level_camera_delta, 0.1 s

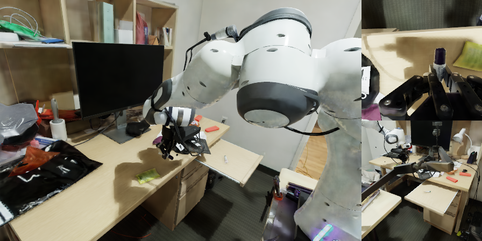R -15 524 740, -8 100 6, -63 -1 -77, 17. Camera 590, 4 42 91, 99 -10 0

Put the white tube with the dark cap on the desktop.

R497533508500496498483
